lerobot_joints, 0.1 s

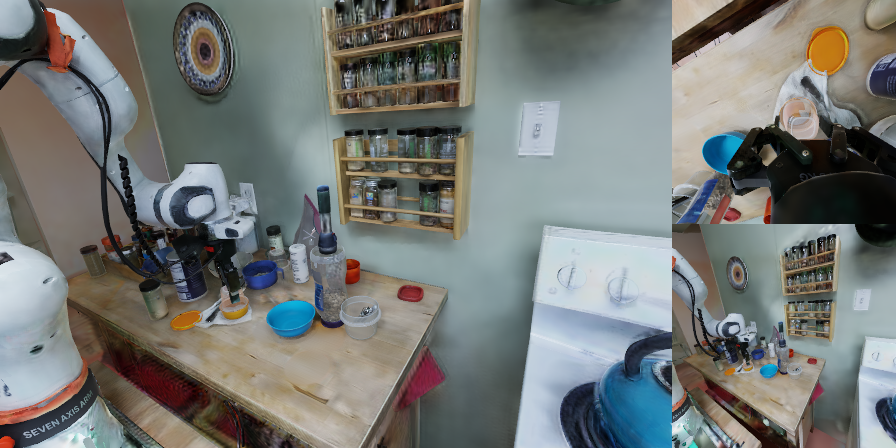R joints 2 -2 6 -156 1 155 32, 394 59 62, -1 0 -100, 41 91 0, 72. Camera -70 -618 519, 77 54 -35, 54 -83 -9
{"j1.pos": 2.4, "j2.pos": -2.0, "j3.pos": 6.4, "j4.pos": -156.1, "j5.pos": 0.7, "j6.pos": 154.6, "j7.pos": 32.1, "grip.pos": 83}

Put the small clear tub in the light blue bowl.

{"j1.pos": 2.3, "j2.pos": -1.4, "j3.pos": 6.3, "j4.pos": -155.9, "j5.pos": 0.5, "j6.pos": 154.9, "j7.pos": 32.6, "grip.pos": 36}
